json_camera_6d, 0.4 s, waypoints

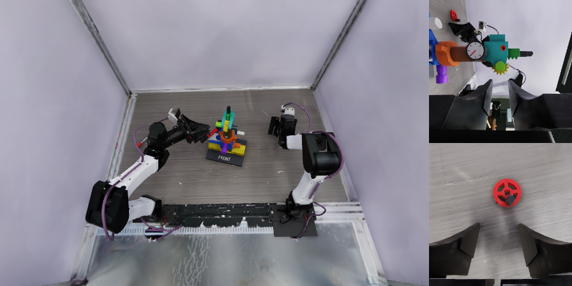R 353 -78 1098, 18 -44 88, 98 13 -13, 75. L -34 -58 810, 86 -46 23, -3 -49 -87, 32. Camera 956, -3 -49 -87
{"right": {"position": [0.353, -0.078, 1.098], "rotation": [0.057, -0.890, -0.453, 0.983, 0.130, -0.131], "gripper": 0.075}, "left": {"position": [-0.034, -0.058, 0.810], "rotation": [-0.513, -0.743, 0.430, -0.028, -0.486, -0.874], "gripper": 0.032}}

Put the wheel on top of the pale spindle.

{"right": {"position": [0.366, -0.102, 1.092], "rotation": [0.102, -0.848, -0.521, 0.964, 0.214, -0.158], "gripper": 0.075}, "left": {"position": [-0.034, -0.058, 0.810], "rotation": [-0.513, -0.743, 0.430, -0.028, -0.486, -0.874], "gripper": 0.033}}
